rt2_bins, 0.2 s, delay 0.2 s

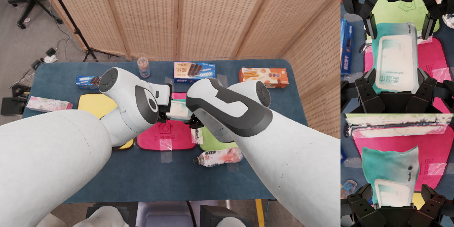R 458 -37 155, 14 50 -85, -99 2 -15, 85. L 464 38 153, 15 -46 -88, -99 0 -17, 70. Camera 193 17 838, 34 2 -94, 8 -100 1

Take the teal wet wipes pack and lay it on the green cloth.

0 128 128 128 128 128 128 0 128 128 128 128 128 128 157
